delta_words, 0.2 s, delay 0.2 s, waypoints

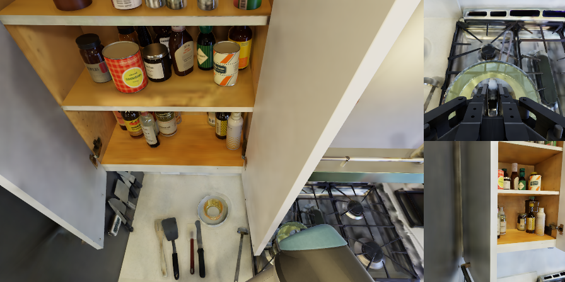R 378 1053 310, 1 79 61, 100 0 -2, 13. Camera 1305, -1 78 63, 100 1 0

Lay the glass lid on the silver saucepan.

R left 1 down 39 near 1 tipaway 0 close 13
